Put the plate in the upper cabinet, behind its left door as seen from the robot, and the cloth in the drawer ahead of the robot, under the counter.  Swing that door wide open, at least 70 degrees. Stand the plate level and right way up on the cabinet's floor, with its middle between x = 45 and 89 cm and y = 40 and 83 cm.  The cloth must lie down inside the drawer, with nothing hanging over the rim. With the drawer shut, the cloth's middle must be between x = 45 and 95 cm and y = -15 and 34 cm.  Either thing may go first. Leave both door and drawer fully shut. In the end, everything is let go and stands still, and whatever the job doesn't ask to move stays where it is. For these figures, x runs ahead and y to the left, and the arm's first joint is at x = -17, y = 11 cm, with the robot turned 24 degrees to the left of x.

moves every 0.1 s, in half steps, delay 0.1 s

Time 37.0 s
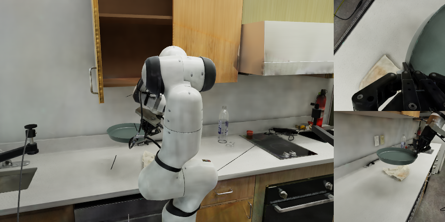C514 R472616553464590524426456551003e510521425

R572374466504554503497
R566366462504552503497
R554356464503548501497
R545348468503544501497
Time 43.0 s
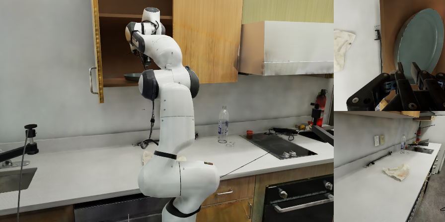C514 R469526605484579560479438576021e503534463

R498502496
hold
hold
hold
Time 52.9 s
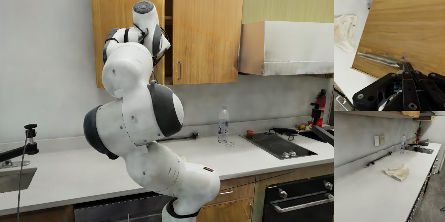C514 R488517533505555584501416555001e484540374

R517472589502482504499
R522472598502482504499
R514472586500484504499
R513472593500484504499
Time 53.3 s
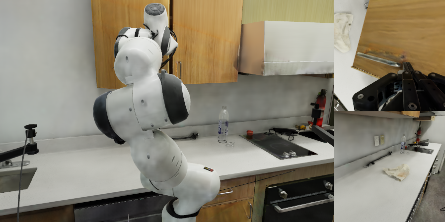C514 R493517543501555584498416555001e488534381

R512472601502484504499
R512472611503482505499
R505472595503484505499
R504472602503484505499
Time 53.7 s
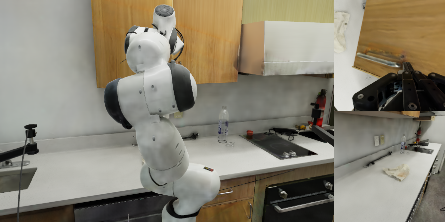C514 R498517553498555583496417555001e492528389

R502472607502484504499
R502472616502482504499
R498472600502484504499
R497472607503484505499
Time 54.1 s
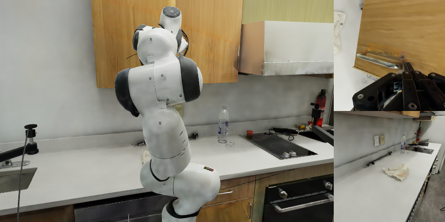C514 R500518564494556583493417555001e496524399

R495472613504484505499
R493472622504484505499
R492472605504486505499
R491472613504486505499
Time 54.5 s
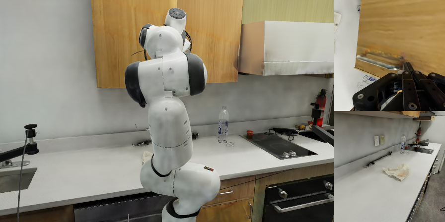C514 R502518575489556582491417555001e501521410

R486472617504486503499
R484472627504484503499
R485472609504486503499
R484472611504488503499
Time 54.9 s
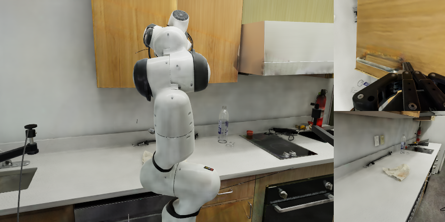C514 R502518587485556582489417555001e505521422

R483472614504488503499
R479472616503486501499
R479474616502488499499
R481476615504490498499
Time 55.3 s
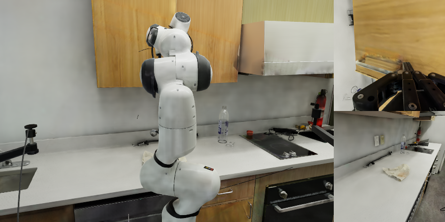C514 R500517599480555581488417554001e508522435

R482476603504492498499
R483478592502494499499
R488478568
R492478550
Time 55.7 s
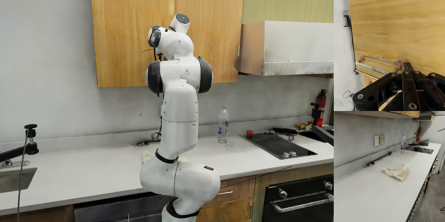C514 R498517610477555580485416553001e511525446

R504478514502500499514
R515476484502502499507
R525476455500502500520
R533476434500502500512
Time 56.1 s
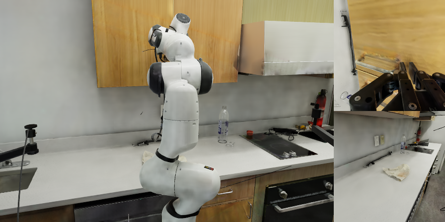C514 R498515612476554581485416552011e512526449

R533482425499500498514
R529490431499500498505
R523496441499500498512
R519500451497500499512
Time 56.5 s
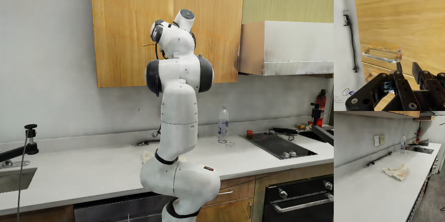C514 R502512603476554581485416551025e510523441

R517500461497500499510
R516498468
R514496474
R513496476
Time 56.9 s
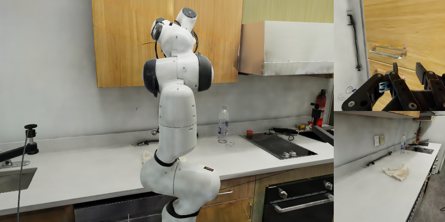C514 R504512597476554581485416552036e509522435

R511494477
R511494477
R511492481
R509494487
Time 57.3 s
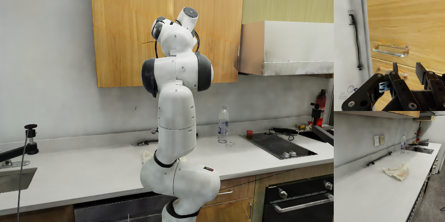C514 R505512594476554581485416552036e508521432

R507494492
R505494497
R504494498
R504492500
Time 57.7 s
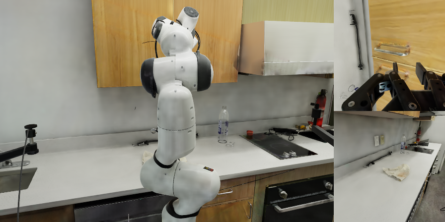C514 R506512593477555580485416552036e508521431

R504492500
R501492502
R499492503
R497494504
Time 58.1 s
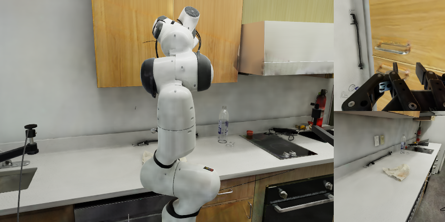C514 R507512593477555580484416552036e508521431

R497494504
R497494504
R498496505
R498498505
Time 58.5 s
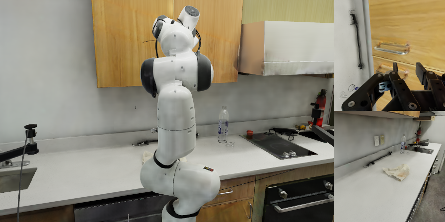C514 R507511593476555580484416552036e508521430

R498500505
R498502505
R498502505
R498500505
R500500504
hold
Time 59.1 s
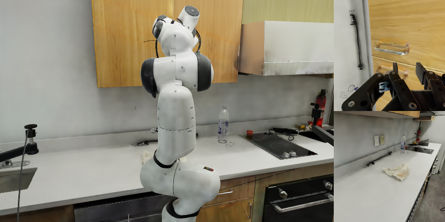C514 R506511593476555580484416552036e508521431

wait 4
R503504501e499500498
R510518507e502500504
R522540514497498499500e504502509
R537566522496494500500e510502517
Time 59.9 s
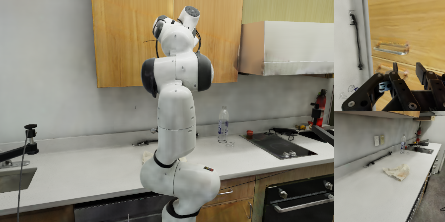C514 R507512594476555580484416552036e509521432

R553596528493492499500e514504524
R568624532491492500500e518506529
R579646531490490498500e520506533
R589664529491490500500e523508535
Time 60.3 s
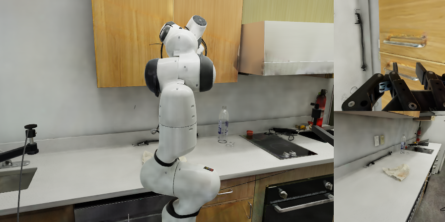C514 R514525599472557577482418555036e511522436

R598678525491488500500e527510538
R606692519492490502500e532512540
R613702511495490503500e537516540
R619712499496492502500e541518540
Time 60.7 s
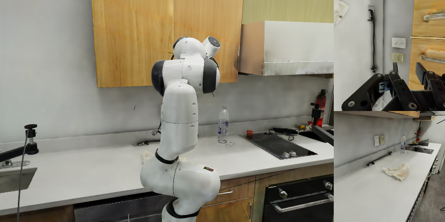C514 R528551604466561572479421558036e516524444

R624720486499494503500e546520541
R624726473499496503500e547522540
R623730460e549526539
R621732448503502501500e550528536
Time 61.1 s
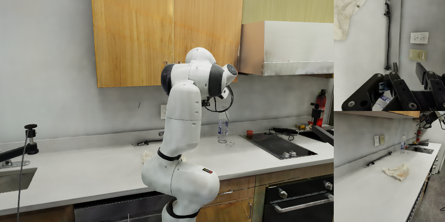C514 R547585603460561569479421558036e524528452

R617730434e552530535
R615728420504508498500e552532531
R608724405503510496500e553532528
R598716394502512495500e553532524
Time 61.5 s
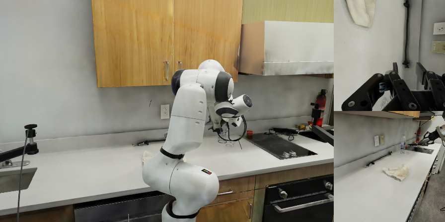C514 R565620595460559570480420556036e532534459

R590708385499514494500e553534519
R578696379498514492500e552532516
R569684375498514490500e550532512
R557670372498514490500e545530507
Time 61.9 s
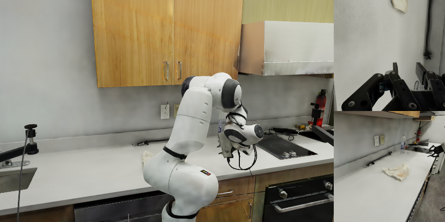C514 R578652580465558573482419556036e541540463

R546654372495514489500e542528505
R537638377493514490500e538524502
R528620385493512490500e534520497
R520600396491512491500e529516495
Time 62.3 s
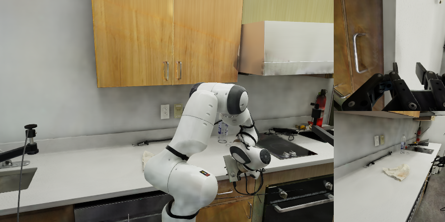C514 R586675564472560575482420557036e548546466

R512582408492510493500e522512494
R506562422493508494500e516506492
R501540442493506494500e509500491
R497520460494504496500e504494489
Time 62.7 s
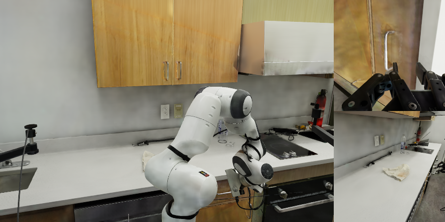C514 R589688553476562575482422559036e552550467

R494508469495504498500
R494502474495504498500
R494502474
R494502474
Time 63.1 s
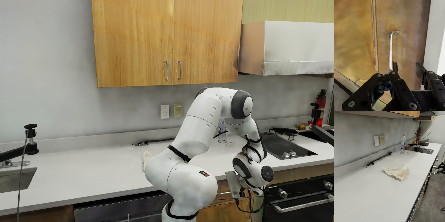C514 R590689552477562575481422560036e552550467

R493502475
R492498477
R492494484
R496488491
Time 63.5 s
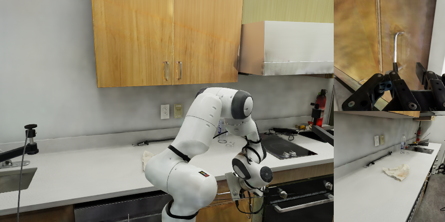C514 R589691550478564573482423562036e552550467

R498488496
R500492500
hold
hold
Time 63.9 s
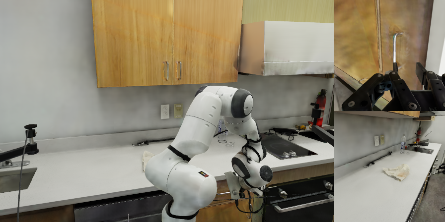C514 R589689549479564574482423562036e552549465

R501504502
R501504502
R501504502
R501504502
R501504502
R501504502
R501504502
R501504502
R501504502
R501504502
R501504502
R501504502
R501504502
hold
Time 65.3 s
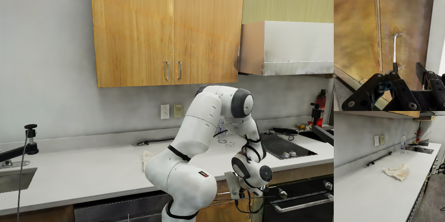C514 R589689548479564573482424562036e552549465

R502500504
R504500503
R504500503
R498520519
R493542532
R486564546
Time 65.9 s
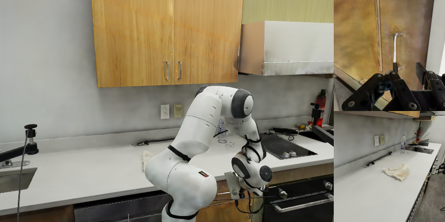C514 R589690549479564574482423562036e552550466

R482582555
R485582553
R488578554499498498495
R491570557499500498495
